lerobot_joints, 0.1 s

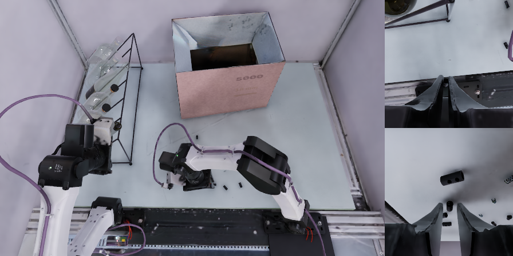R joints 70 121 83 -63 4 -23, 134 -26 14, 1 -20 -98, 100 5 0, 19. L joints -4 40 60 -77 1 3, 131 295 207, 56 -7 -83, -12 -99 0, 6. Camera -183 9 954, 51 3 -86, 2 -100 -3
{"right_j1.pos": 69.7, "right_j2.pos": 120.5, "right_j3.pos": 83.0, "right_j4.pos": -63.4, "right_j5.pos": 4.3, "right_j6.pos": -23.1, "right_grip.pos": 22, "left_j1.pos": -4.1, "left_j2.pos": 39.8, "left_j3.pos": 60.3, "left_j4.pos": -76.9, "left_j5.pos": 0.9, "left_j6.pos": 2.7, "left_grip.pos": 7}

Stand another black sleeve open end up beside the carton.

{"right_j1.pos": 69.7, "right_j2.pos": 120.7, "right_j3.pos": 82.7, "right_j4.pos": -63.1, "right_j5.pos": 4.2, "right_j6.pos": -23.4, "right_grip.pos": 23, "left_j1.pos": -4.1, "left_j2.pos": 39.8, "left_j3.pos": 60.3, "left_j4.pos": -76.9, "left_j5.pos": 0.9, "left_j6.pos": 2.7, "left_grip.pos": 1}
